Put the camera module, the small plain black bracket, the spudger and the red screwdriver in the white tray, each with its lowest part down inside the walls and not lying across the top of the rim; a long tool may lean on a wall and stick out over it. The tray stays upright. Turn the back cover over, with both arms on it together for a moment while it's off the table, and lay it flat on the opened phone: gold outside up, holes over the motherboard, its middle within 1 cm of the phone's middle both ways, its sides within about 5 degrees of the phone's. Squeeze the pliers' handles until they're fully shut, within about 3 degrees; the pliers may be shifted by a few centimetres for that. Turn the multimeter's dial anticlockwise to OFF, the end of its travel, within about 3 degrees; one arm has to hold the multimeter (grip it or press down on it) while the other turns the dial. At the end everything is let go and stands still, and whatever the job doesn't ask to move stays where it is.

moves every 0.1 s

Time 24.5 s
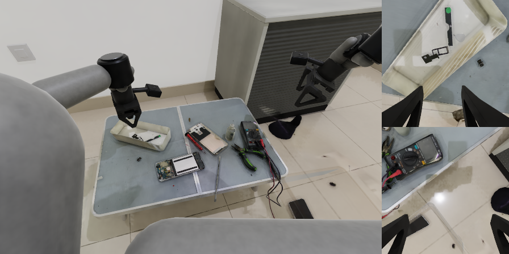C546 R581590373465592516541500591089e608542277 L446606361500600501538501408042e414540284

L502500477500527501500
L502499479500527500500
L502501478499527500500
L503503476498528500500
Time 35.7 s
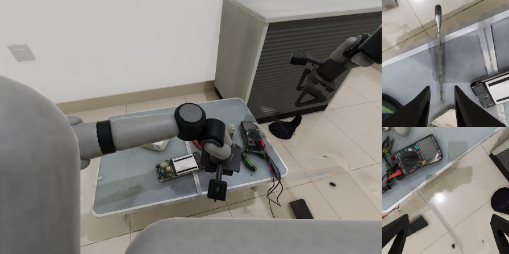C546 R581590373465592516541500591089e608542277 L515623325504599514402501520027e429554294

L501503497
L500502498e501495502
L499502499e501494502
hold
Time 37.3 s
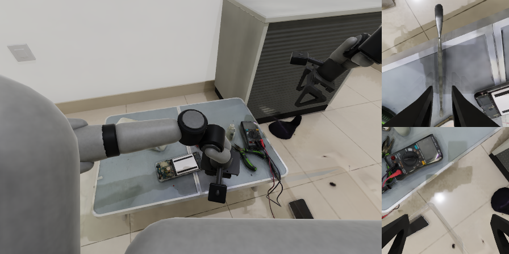C546 R581590373465592516541500591089e608542277 L515628326503599514402501518021e430556294

L501507499
L500507498
L500505497
L500504497
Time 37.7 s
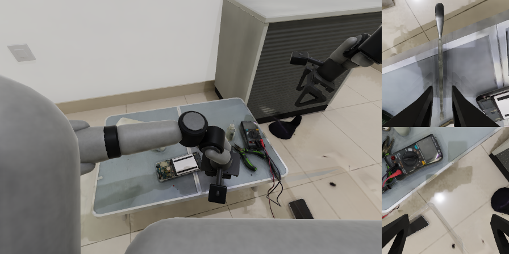C546 R581590373465592516541500591089e608542277 L515629326503599514402501518021e431557294

L500504498
L500505498
L500505497
L500504497
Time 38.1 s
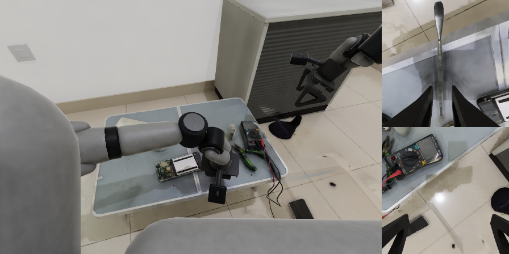C546 R581590373465592516541500591089e608542277 L515630326503599514402501518021e431557294

L500504497
L500504498
L500505498
L501505498
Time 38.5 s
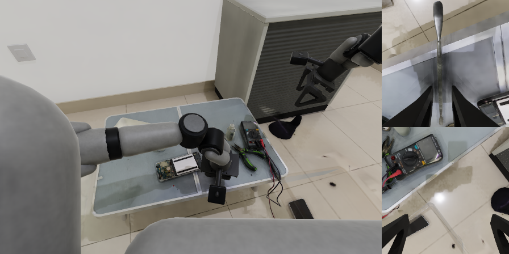C546 R581590373465592516541500591089e608542277 L515631327503599514402501518021e431557294

L500504497
L500500500
hold
L500500499
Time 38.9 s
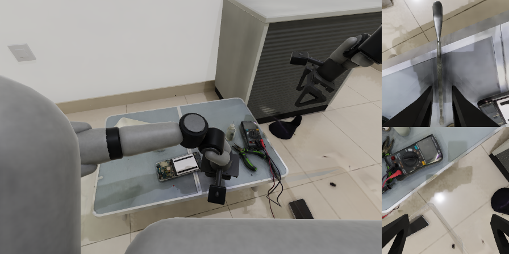C546 R581590373465592516541500591089e608542277 L515631327503599514402501519021e431557294

L499500499
hold
L499500499500500500479
L499500498500500500479
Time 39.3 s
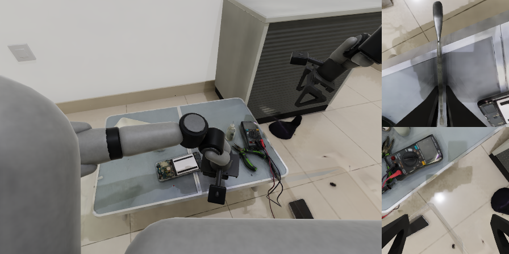C546 R581590373465592516541500591089e608542277 L515631327503599514402501519006e431557294

L500500499500500500492
hold
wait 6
L500486500
L500472500
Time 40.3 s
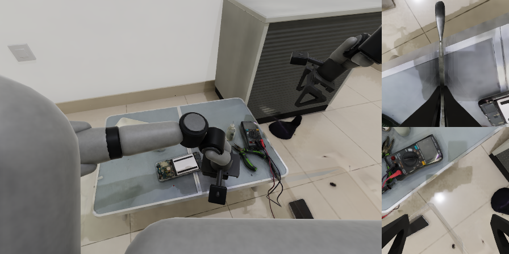C546 R581590373465592516541500591089e608542277 L516629325504599513402501520003e431556294

L500451500
L498440505
L492449508502496501498
L486464511502492501498e490464498
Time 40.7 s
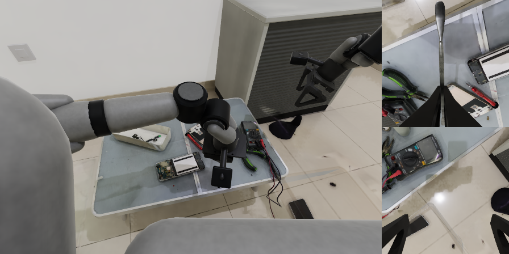C546 R581590373465592516541500591089e608542277 L515609327504599514401501517003e427545295

L469484517500482501498e484469489
L457492526500475500498
L448499530500470500498
L448500529500469500498
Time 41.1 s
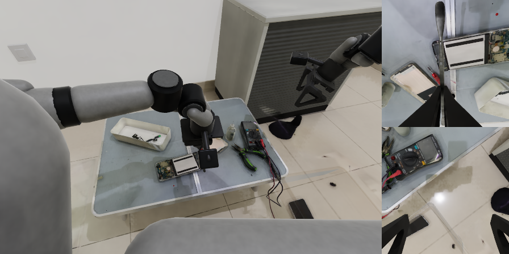C546 R581590373465592516541500591089e608542277 L498606337498599514402500482003e420537290

L449501528500469500498
L449501529499469500498
L448501529499469500498e492488490
L447501530500469500498e494489493
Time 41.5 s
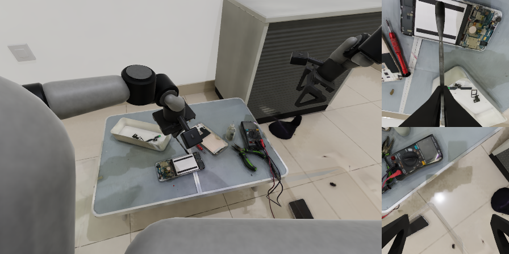C546 R581590373465592516541500591089e608542277 L479606349493599511418500442003e416533285

L448499531501469501498
L449499530500469500498
L449499530500469500498
L449502527499469500498
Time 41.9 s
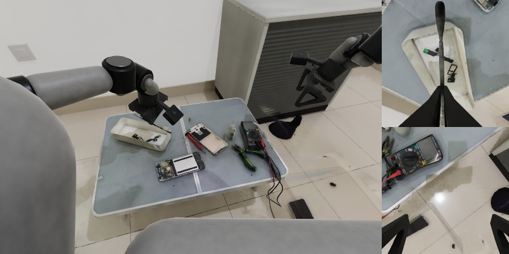C546 R581590373465592516541500591089e608542277 L458605362488599509450502413003e415532284

L461510520499476500498
L475517514499484500498
L492533506499493499497
L500544501
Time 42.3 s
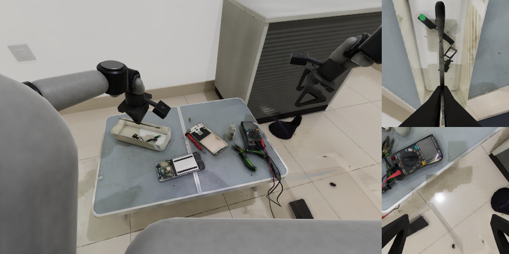C546 R581590373465592516541500591089e608542277 L448614367487599505469500405003e417537286

L500543499
L501536499
L502525500
L502518500
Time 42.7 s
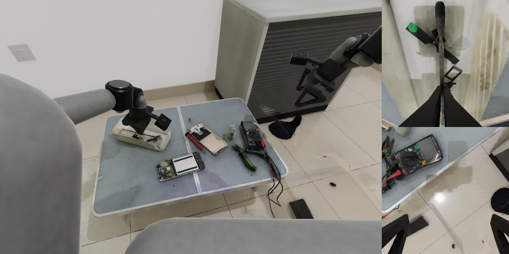C546 R581590373465592516541500591089e608542277 L448626367487599504470500405003e418544288

L502511500
L501508500
L501505500
L500503500
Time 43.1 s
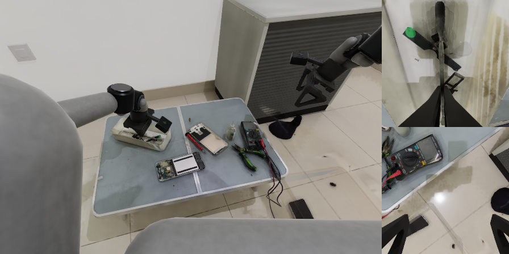C546 R581590373465592516541500591089e608542277 L448628367487599504470500405003e419545288

hold
hold
L500500500500500500515
L500500500500500500515
L500500500500500500512
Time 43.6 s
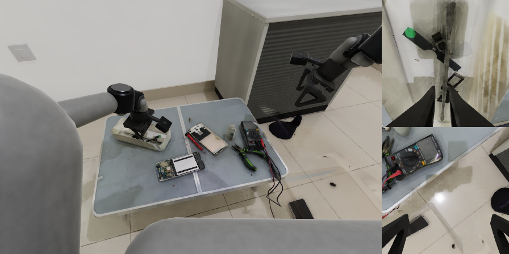C546 R581590373465592516541500591089e608542277 L448628367487599504470500405016e419545288

hold
L509491498500503499500
L518482496500506498500
L531471493501511497500
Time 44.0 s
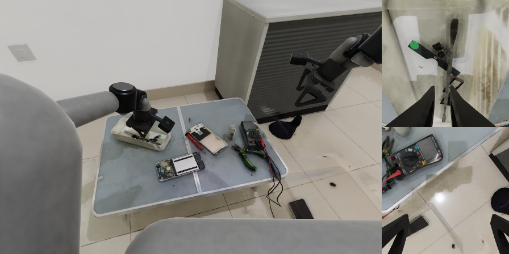C546 R581590373465592516541500591089e608542277 L453625366489599506464502407017e419544288

L538463493501514496500
L546469489501517495500
L553477487501518495500
L559491485500520494500
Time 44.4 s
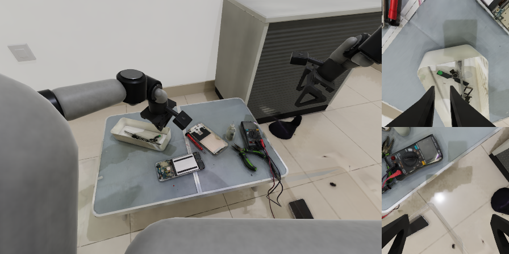C546 R581590373465592516541500591089e608542277 L471614363497599510444507418017e419540288

L559501485500521493500
L556510486500519494500
L548517488501516495500
L536519491500512496500
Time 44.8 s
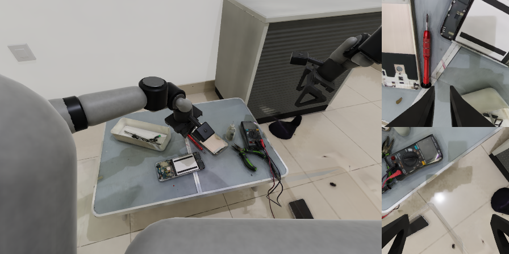C546 R581590373465592516541500591089e608542277 L490617357506599510427511433017e423544292

L525518494500508497500
L516512497500505498500
L512509496500504499500
L508506498
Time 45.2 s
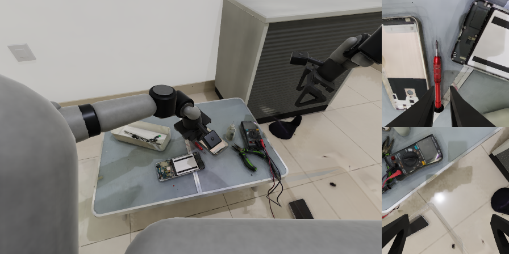C546 R581590373465592516541500591089e608542277 L498623356510599509421514440017e426549294

L505504498500501499500
L502502499
hold
hold
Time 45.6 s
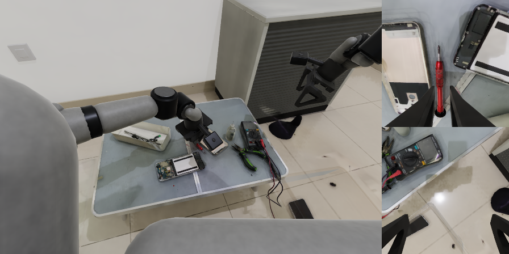C546 R581590373465592516541500591089e608542277 L499624355511599509421514440017e427550294

hold
L500503500
L501506501
L501508501
L502508501
L502505501
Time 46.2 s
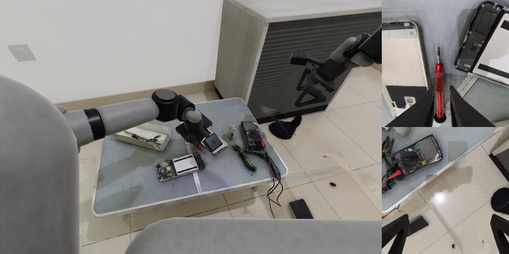C546 R581590373465592516541500591089e608542277 L499626356511599509421514440017e427551294

L502505500
L501505501500501500500
L501505500
L501506500
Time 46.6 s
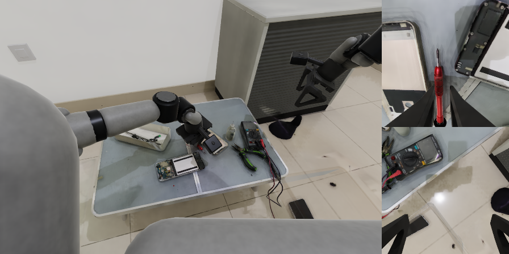C546 R581590373465592516541500591089e608542277 L499628356511599509421514441017e428552294

L502506500
L502505500
L501503499
L501502500
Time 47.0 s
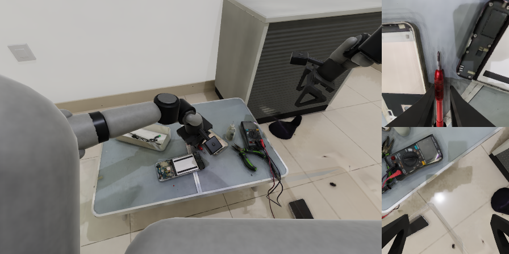C546 R581590373465592516541500591089e608542277 L500630356511599509421514441017e429553295

L501503500
L501503500
L501503499
L501503500
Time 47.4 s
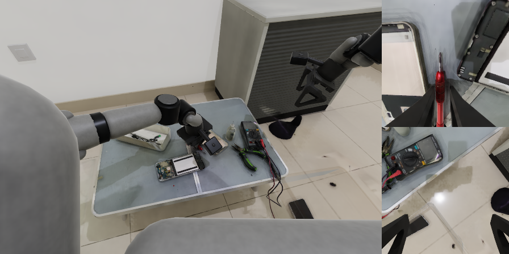C546 R581590373465592516541500591089e608542277 L500631357511599509421514441017e429554295

L501503500
L501503499
L500500500
hold
L500499500
L500499500
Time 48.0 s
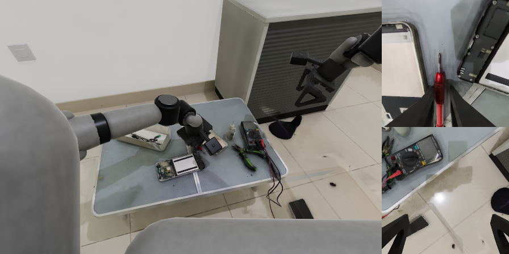C546 R581590373465592516541500591089e608542277 L500631357511599509421514441017e429554295

L500499500500500500483
L500499500500500500483
L500500499500500500492
L500500499500500500492
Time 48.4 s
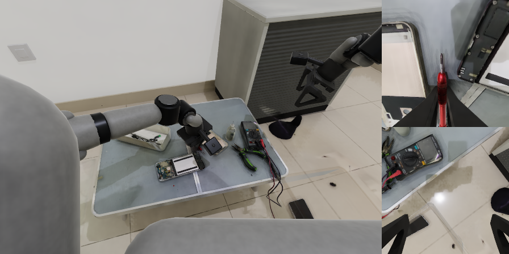C546 R581590373465592516541500591089e608542277 L500631357511599509421514441009e429553295

L500500500500500500492
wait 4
L498493500
L496486501500499500492
L493477502500497501492
L490470503499496501492
L485464505500495501492
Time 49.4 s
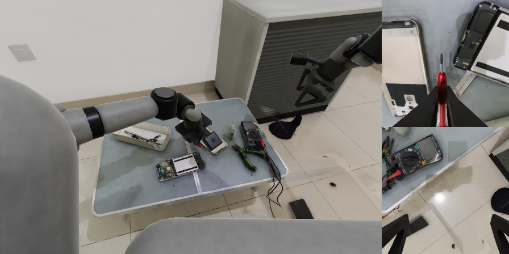C546 R581590373465592516541500591089e608542277 L498623356511599508422513439009e426549294

L482462508500494501492
L468466509499490502492
L456470511498486502492
L439483513497481503492
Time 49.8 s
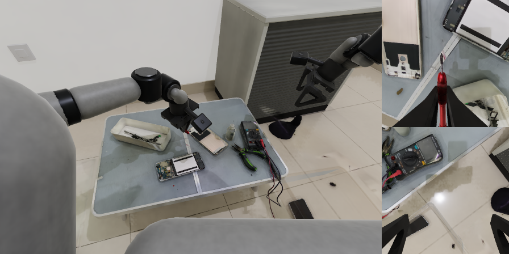C546 R581590373465592516541500591089e608542277 L486611360509599507432511428009e421542291

L431493515496478504492
L430506514495478504492
L430514514496478504492
L445526509496482503492
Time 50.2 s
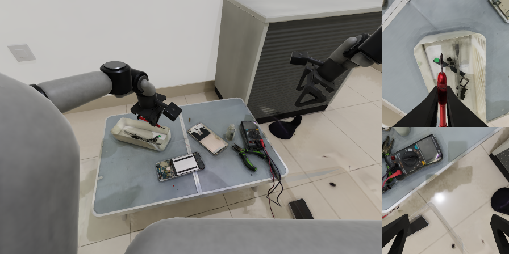C546 R581590373465592516541500591089e608542277 L463612366502600505452505413009e417538287

L458535506497486501492
L471533504498490501492
L482527504498493500492
L490517505499496500492
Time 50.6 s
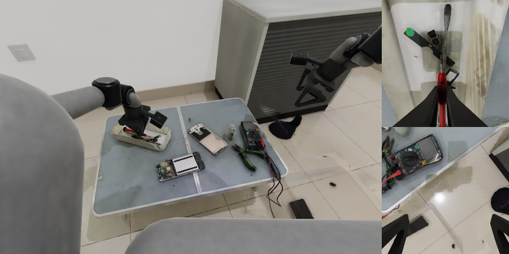C546 R581590373465592516541500591089e608542277 L447626367500600499467499405009e417544287

L492511506501497500492
L495506504501498500492
L496504503
L498502502
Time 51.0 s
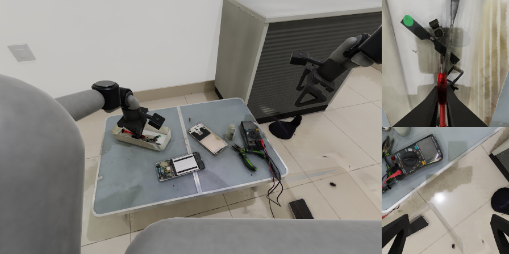C546 R581590373465592516541500591089e608542277 L446629368500600499470499405009e418546287

L499500502
hold
hold
hold
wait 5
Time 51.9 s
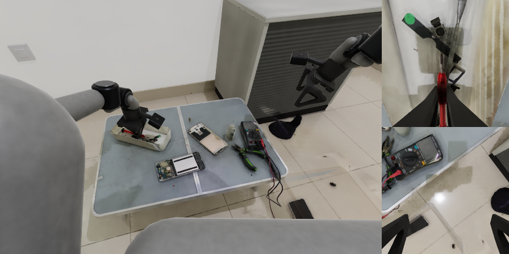C546 R581590373465592516541500591089e608542277 L445629368500600500470500405009e418546287

L500500500500500500526
L500500499500500500526
L500500499500500500521
hold
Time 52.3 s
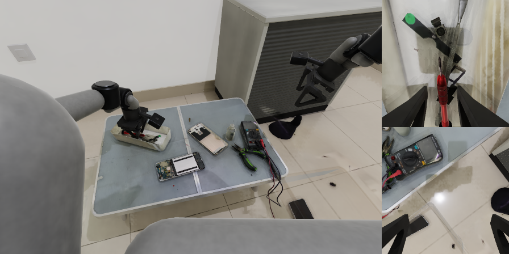C546 R581590373465592516541500591089e608542277 L445629368500600500470500405033e418545287

L505488499500501500500
L511475499500502500500
L522459500500505500500
L526451500500507500500
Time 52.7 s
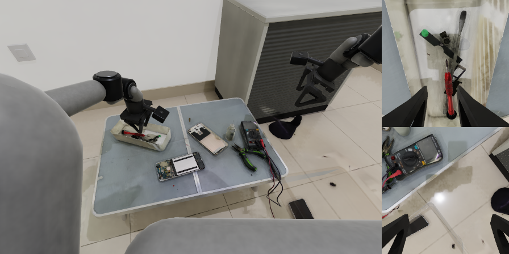C546 R581590373465592516541500591089e608542277 L452618369500600501465501406033e418542288

L541463498500510500500
L553477497499513501500
L564492495499515500500
L573497496499518499500
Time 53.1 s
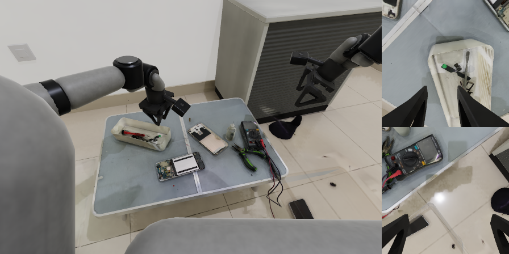C546 R581590373465592516541500591089e608542277 L472611367500600501450501414033e423540292

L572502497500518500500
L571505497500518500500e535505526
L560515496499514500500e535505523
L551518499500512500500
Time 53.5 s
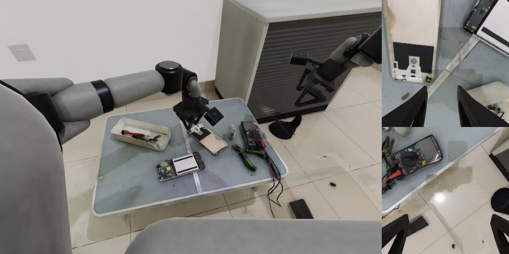C546 R581590373465592516541500591089e608542277 L497615366500600500432500427033e434544301

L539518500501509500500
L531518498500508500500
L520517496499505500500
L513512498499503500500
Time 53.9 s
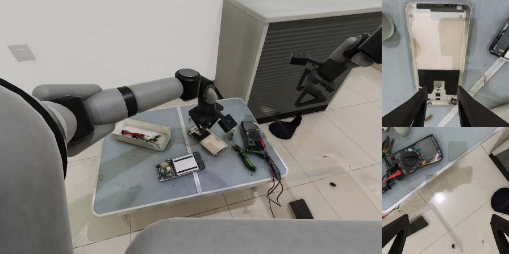C546 R581590373465592516541500591089e608542277 L507621366500600500426500433033e442548304

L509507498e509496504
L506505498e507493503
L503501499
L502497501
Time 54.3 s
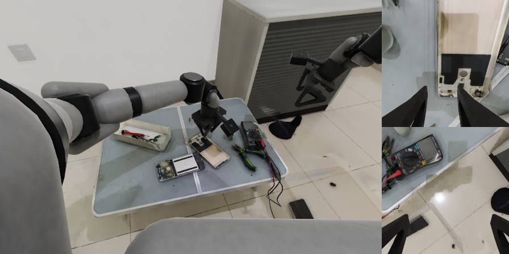C546 R581590373465592516541500591089e608542277 L509623365499600500424500435033e445548305

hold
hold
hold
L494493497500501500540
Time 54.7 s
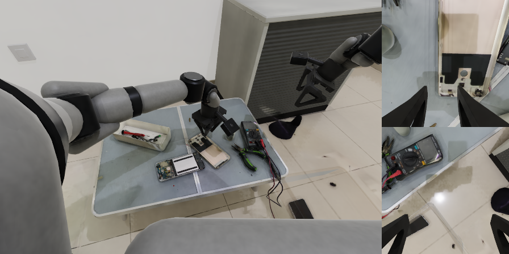C546 R581590373465592516541500591089e608542277 L509623365500600500424500435040e444547305

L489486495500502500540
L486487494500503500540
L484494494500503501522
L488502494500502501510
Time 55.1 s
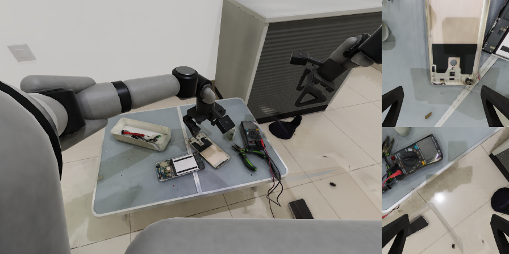C546 R581590373465592516541500591089e608542277 L505619364500600501423501437087e440544304

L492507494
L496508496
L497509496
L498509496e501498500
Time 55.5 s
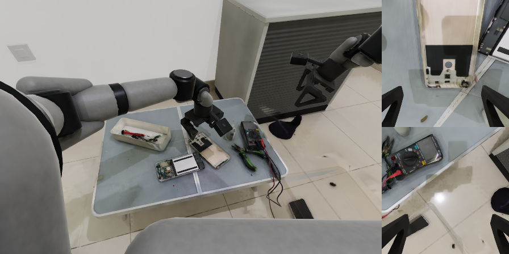C546 R581590373465592516541500591089e608542277 L504621363500600501422501437087e439544303

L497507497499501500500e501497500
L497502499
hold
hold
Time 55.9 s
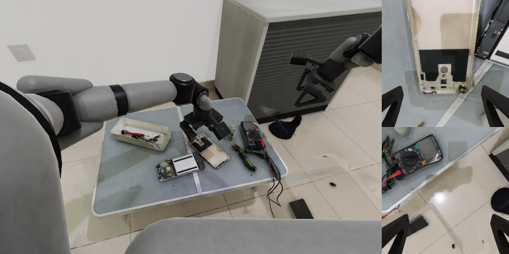C546 R581590373465592516541500591089e608542277 L503623362500600500422500438087e439544303

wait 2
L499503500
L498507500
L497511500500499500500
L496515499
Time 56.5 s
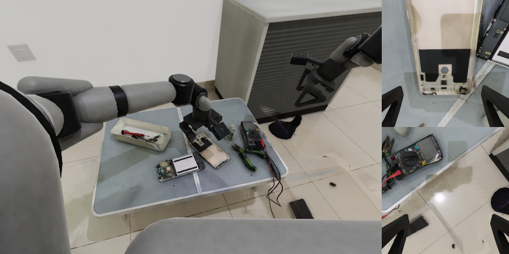C546 R581590373465592516541500591089e608542277 L503625362501600500422501437087e439544303

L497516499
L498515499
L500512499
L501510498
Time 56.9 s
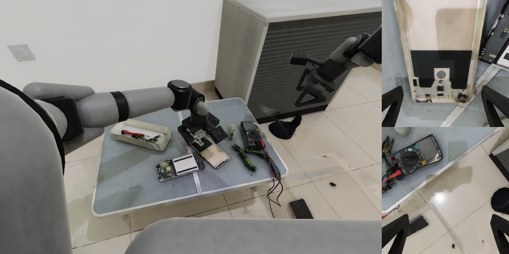C546 R581590373465592516541500591089e608542277 L501629362501600500423501436087e439547303

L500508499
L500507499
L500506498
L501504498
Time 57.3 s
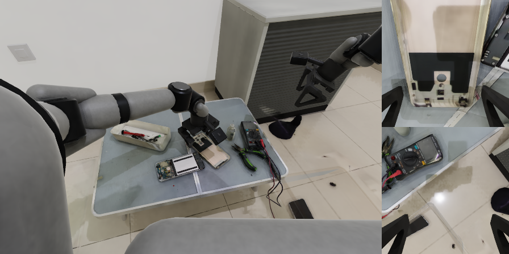C546 R581590373465592516541500591089e608542277 L501630363501600500423501436087e440547303

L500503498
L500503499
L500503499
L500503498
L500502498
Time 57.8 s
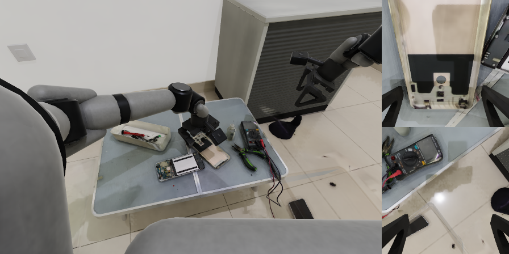C546 R581590373465592516541500591089e608542277 L501631362501600500423501437087e440548303

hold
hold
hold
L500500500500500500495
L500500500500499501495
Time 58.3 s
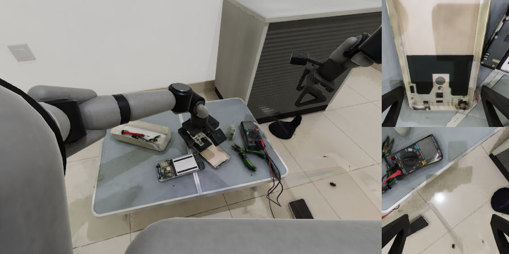C546 R581590373465592516541500591089e608542277 L501631362500600500423500437084e440548303

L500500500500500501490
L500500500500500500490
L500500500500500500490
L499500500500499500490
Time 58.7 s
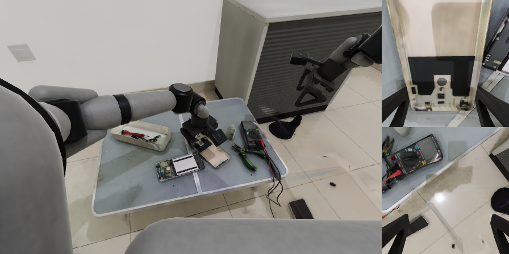C546 R581590373465592516541500591089e608542277 L502631362500600500423500437071e440548303

L499500500500500500490
L499500500500500500495
L500500500500500500495
L500500500500500500495
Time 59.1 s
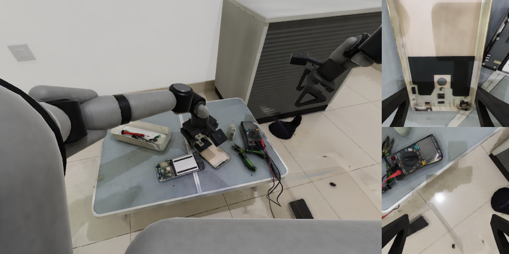C546 R581590373465592516541500591089e608542277 L502631362500600500423500437071e440547303

L500500500500500500505
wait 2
R495496496498500506500 L500486500
R489493492496500511500 L500473499
R483487486493501517500 L505454499505506495500
R480486483491501520500 L507444498509511491500
